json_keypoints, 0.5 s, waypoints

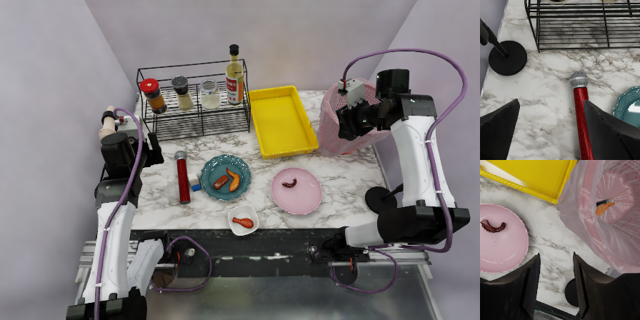R 329 -303 264, 54 22 -81, 51 -85 11, 40. L 285 343 230, 89 11 -44, 13 -99 0, 72. Camera -113 44 852, 49 -1 -87, -1 -100 0
{"right": {"points": [264.3, -329.1, 362.1, 313.4, -277.1, 261.2, 344.4, -328.3, 267.8]}, "left": {"points": [178.0, 328.9, 282.5, 290.7, 296.8, 229.6, 279.1, 388.5, 229.9]}}

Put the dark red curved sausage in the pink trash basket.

{"right": {"points": [248.9, -267.0, 268.5, 247.9, -209.8, 158.9, 302.3, -233.6, 162.1]}, "left": {"points": [177.9, 328.9, 282.5, 290.5, 296.4, 229.3, 278.8, 388.8, 229.6]}}
